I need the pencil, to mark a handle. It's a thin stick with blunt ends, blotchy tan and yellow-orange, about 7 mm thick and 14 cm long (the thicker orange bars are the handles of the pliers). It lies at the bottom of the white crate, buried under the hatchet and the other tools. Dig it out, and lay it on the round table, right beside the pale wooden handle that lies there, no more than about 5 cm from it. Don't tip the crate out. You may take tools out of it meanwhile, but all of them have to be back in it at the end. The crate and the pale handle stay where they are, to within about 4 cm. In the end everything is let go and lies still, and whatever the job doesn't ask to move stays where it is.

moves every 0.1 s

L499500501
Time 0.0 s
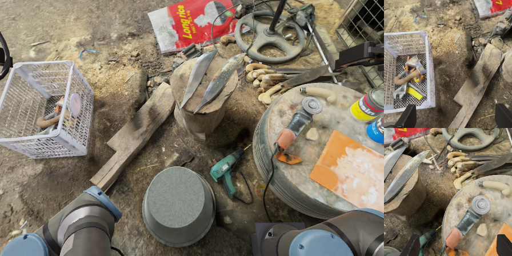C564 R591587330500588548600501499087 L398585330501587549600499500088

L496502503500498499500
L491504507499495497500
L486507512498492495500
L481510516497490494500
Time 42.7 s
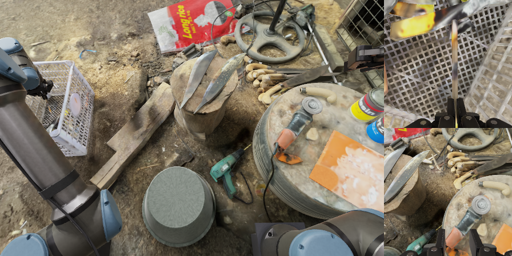C564 R591587330500588548600501499031 L324716397484599495415484451005

L524448465503508492495
L525448466502508493495
L525447466502509492495
L526447467502510493495
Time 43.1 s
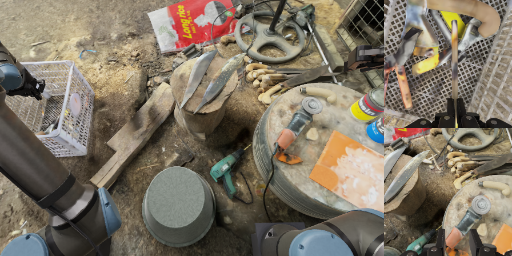C564 R591587330500588548600501499031 L332698384494600498409494460005

L525446468502510493495
L525446469502510494495
L525446470501510494495
L525446470501510494495
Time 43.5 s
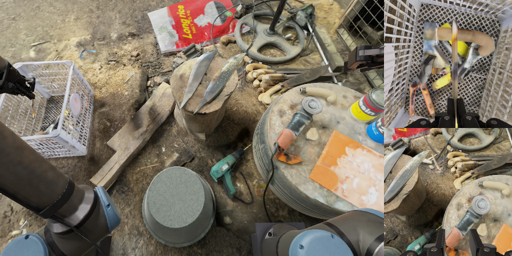C564 R591587330500588548600501499031 L341679372502600500404502472005

L521456476501509495495
L516465481502507496495
L508483490501503498495
L503492495
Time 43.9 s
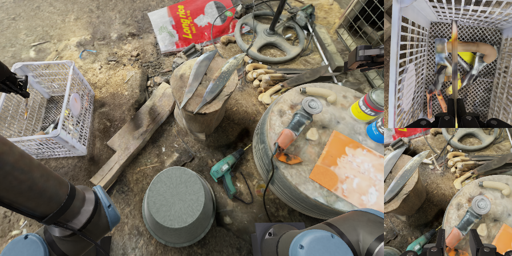C564 R591587330500588548600501499031 L346668366507600501402507479005

hold
hold
hold
L510498505500502499495
L539494520502505495495
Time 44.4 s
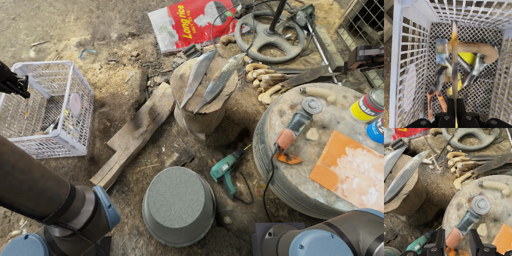C564 R591587330500588548600501499031 L349668367508600501402508480005

L584487540504510489495
L629479552505514483495
L596484536504511488495
L616478530503512485495
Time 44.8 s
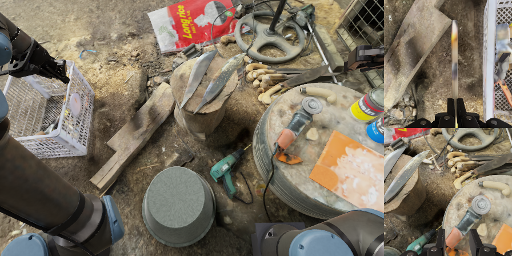C564 R591587330500588548600501499031 L385662380525597503403525495005

L648470523501515481495
L633472519501513483495
L638467503499514482495
L655460487497515480495
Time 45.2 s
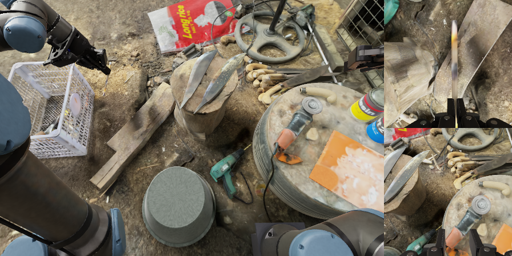C564 R591587330500588548600501499031 L435652383546589496412546510005

L638464487497513482495
L626463474496511484495
L624460461494512484495
L610465465494511486495
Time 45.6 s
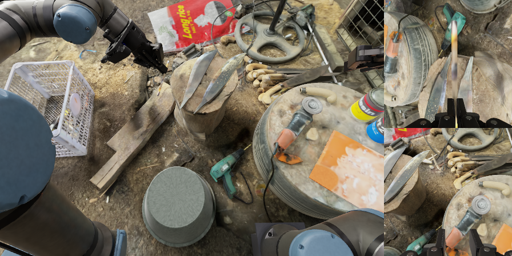C564 R591587330500588548600501499031 L486638370562576481427565520005

L585469465494509489495
L569473466495507491495
L571473464495507491495
L530487484498503496495
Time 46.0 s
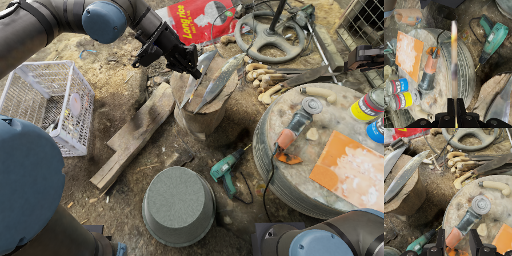C564 R591587330500588548600501499031 L509629358568567470436574521005

L508496497
hold
hold
hold
R494503504500500502500
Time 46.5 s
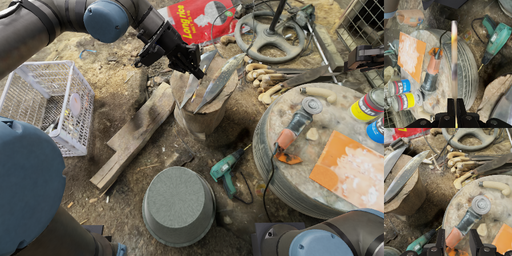C564 R590587330500588548600501499031 L510628358568567470437574521005

R475510514499501507500
R449521527497502515500
R423532536495503522500
R405541538492504526500
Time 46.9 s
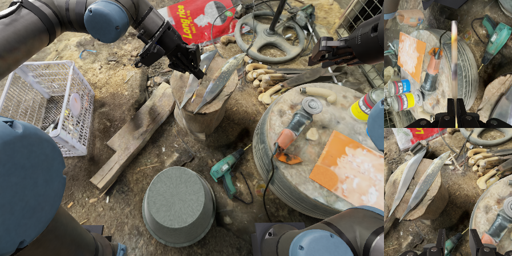C564 R571594340483587546598521496031 L510628358568567470437574521005

R394546532489504528500
R390548522485504529500
R393548510483503528500
R403545499482502525500
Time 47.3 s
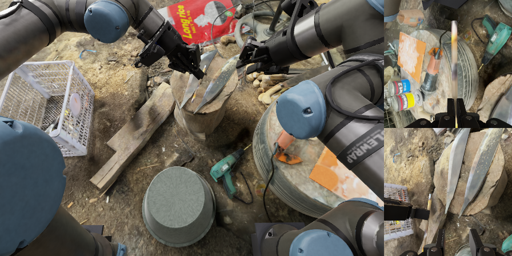C564 R533611349454583533584552485031 L510628358568567470437574521005

R419539490483501520500
R439529487486501515500
R462519490491500509500
R483509495496500504500
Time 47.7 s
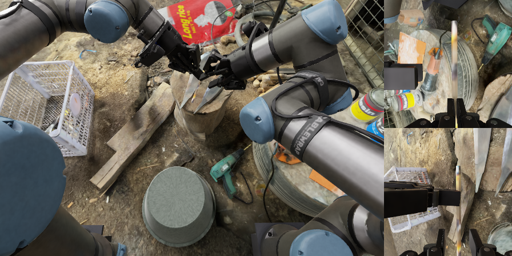C564 R512621346440577521573564476031 L510628358568567470437574521005

R496503498
hold
hold
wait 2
R495509502
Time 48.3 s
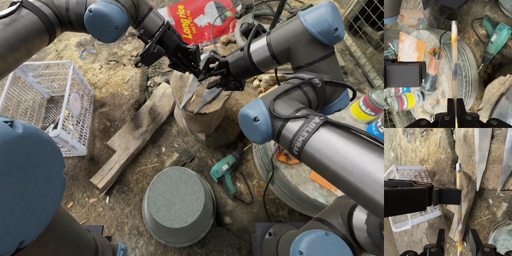C564 R512622346439577521573564476031 L510628358568567470437574521005

R485525505
R481533506
R487522503
R496508501
